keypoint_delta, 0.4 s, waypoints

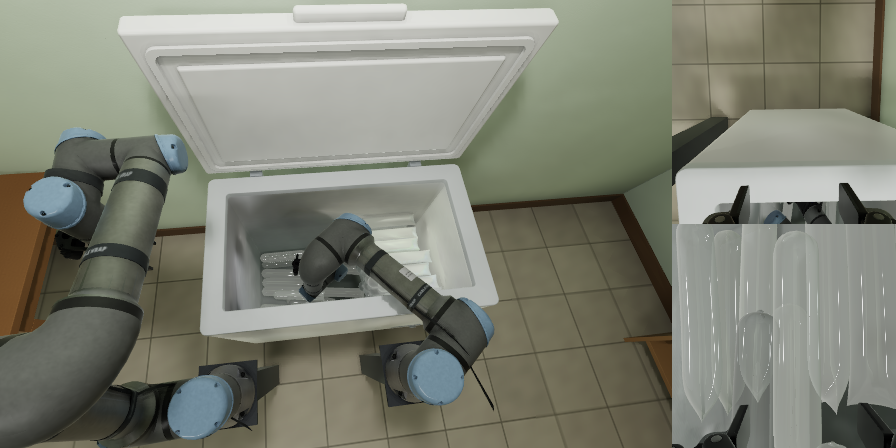R -69 1558 308, -22 89 -39, 1 40 91, 74. L -434 778 228, 0 100 0, -10 0 99, 64. Camera 1688, 5 92 39, 100 -5 0

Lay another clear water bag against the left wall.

R490540482501500503501498494 L500500500500500495500500504
